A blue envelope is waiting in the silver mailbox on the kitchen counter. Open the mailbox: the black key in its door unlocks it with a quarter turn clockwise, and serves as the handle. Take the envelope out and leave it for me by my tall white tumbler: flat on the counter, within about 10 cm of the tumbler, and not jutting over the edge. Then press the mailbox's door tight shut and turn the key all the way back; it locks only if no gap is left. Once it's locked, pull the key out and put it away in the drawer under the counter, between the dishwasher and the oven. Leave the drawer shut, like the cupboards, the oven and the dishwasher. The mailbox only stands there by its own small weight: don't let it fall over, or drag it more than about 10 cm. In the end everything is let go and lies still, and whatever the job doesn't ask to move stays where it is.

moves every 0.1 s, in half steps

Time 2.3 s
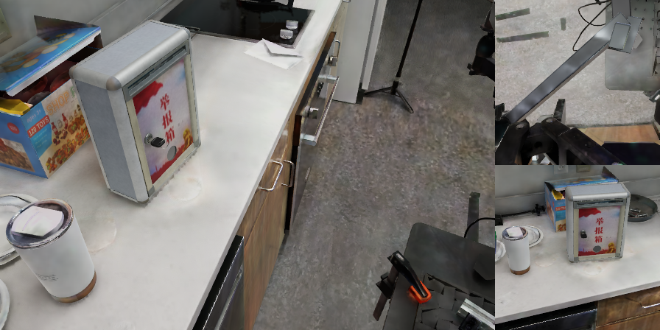C543 R603590387530595511454524414088e660514289

R486498497502498500480
R472496494504494500480
R445490487506488498462
R425488484510486497473
R431488486508488498482
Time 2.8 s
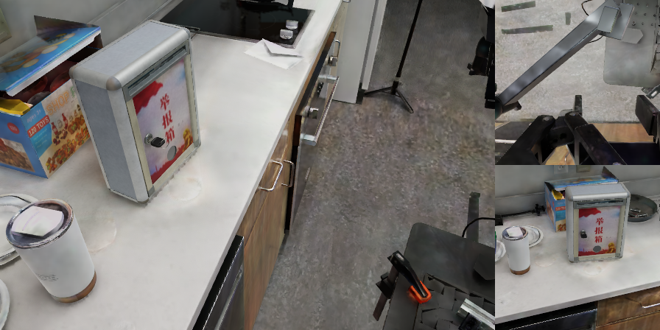C543 R596590385530594516461527412053e660513289

R433486488508490500476
R440484493506492500484
R444484495506494502485
R450484497504496502495
R456486496504498502500
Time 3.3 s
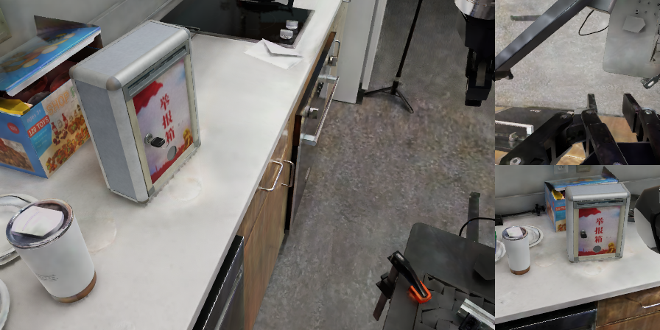C543 R587588383530593522467531411032e658513291

R466488498
R470490498502500500500
R470490498
R470490498502500502500
R468488498
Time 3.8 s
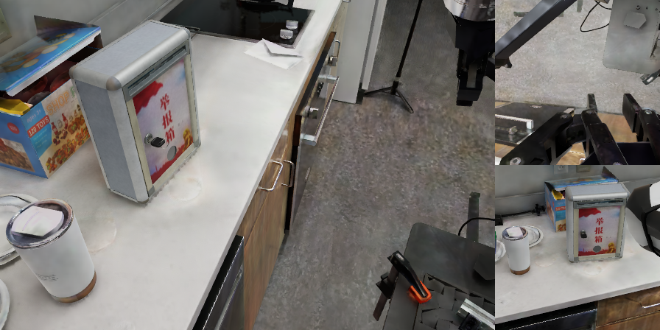C543 R584588382530593524470533410032e657512292

R470488496502500502500
R476490497
R480492499
R484492499
R486492501
R486492501
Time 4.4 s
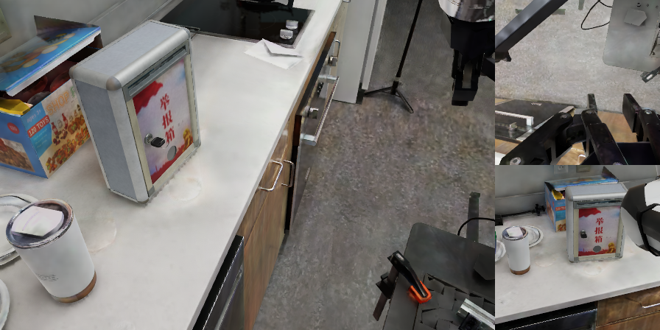C543 R582587382529592525471533410032e656512292

R486492501
R488494499
R492496498
R496498498
hold
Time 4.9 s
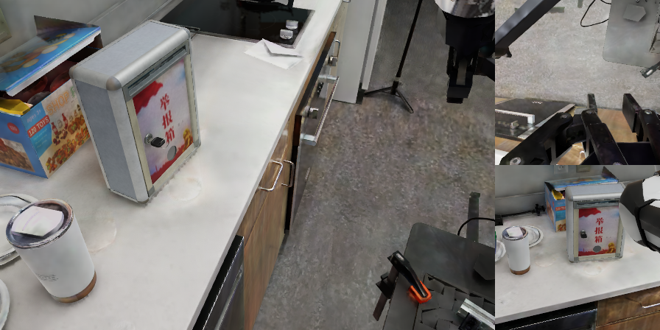C543 R580587382529593525469533411032e655511293

hold
R504500498
R504500498
R504500498
R504500498
R504500498
R504500498
R504500498
R504500500e500500500
R502504508504500498500e496498506
R499508522508502496500e491494517
R498516540514502491500e484490529
R493524560519500487500e472486546
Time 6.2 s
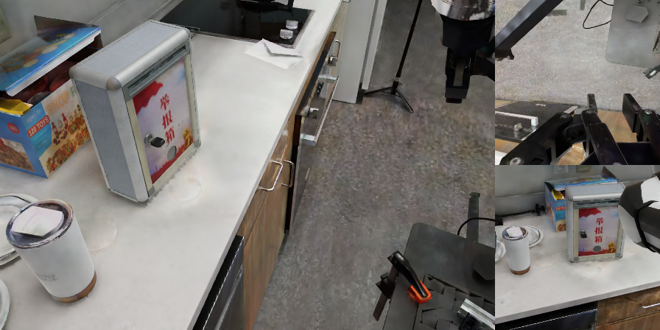C543 R580587383530592525468535412032e655511294

R484532579523500487500e461482558
R473540596529498486500e450480569
R464546606533496486500e438480577
R454552611537492484500e428482582
R442558613539488486500e416486585
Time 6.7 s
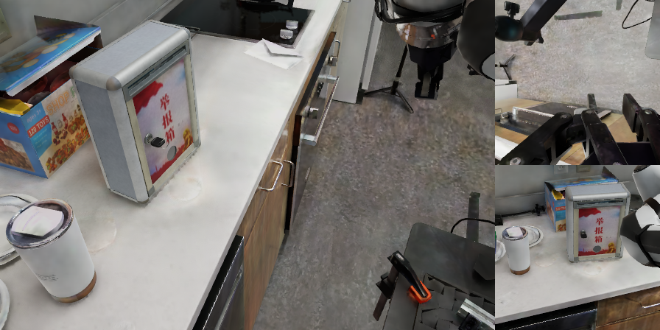C543 R577594399540581543473555421032e646508305

R430564612541484486500e406490583
R420570609543478488500e394496580
R407576603543472488500e386504576
R399586594543466488500e378512571
R390594582542460490500e369520563
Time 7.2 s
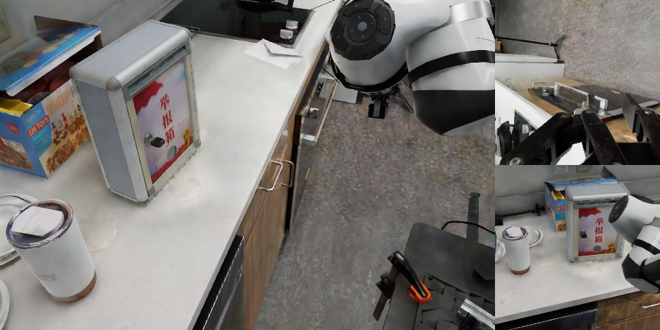C543 R564607416539562569489577437032e629507318

R384604570538454490500e365528553
R381614555532450492500e362536544
R380622539528446492500e362544532
R385628522522442491500e361552518
R392632508517438489500e364558505
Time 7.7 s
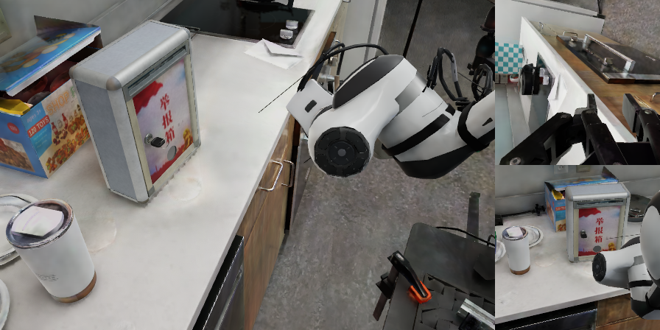C543 R544626424516543589510589455032e606514324

R406638495511438485500e370564495
R421640486505438484500e375568487
R437640479501442482500e383572478
R453638475497444478500e392574472
R468632472493448476500e402574467
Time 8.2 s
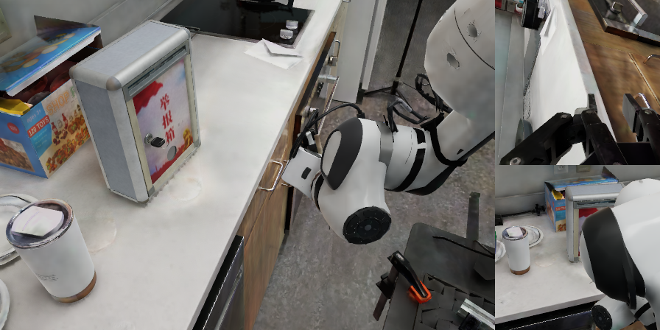C543 R531649421486537592532589469032e585525322

R484624471491452474500e412572463
R501614474488458473500e424570460
R513602477488464473500e434566462
R521588481488468473500e444560463
R525576485488474473500e452554465
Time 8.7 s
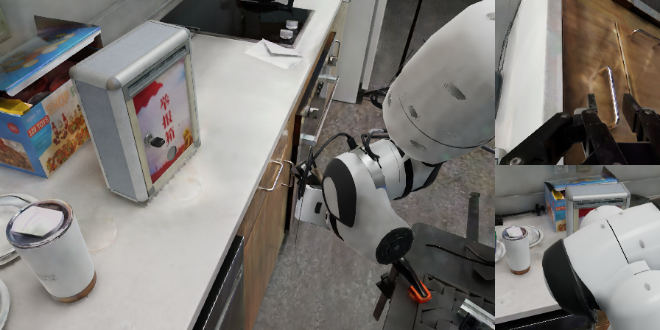C543 R529665417469542585550583477032e573536316

R529562488489480475500e462546470
R530550492491484478500e471536476
R528538494491490482500e481526483
R528528494491494486500e487516491
R526522497491498488500
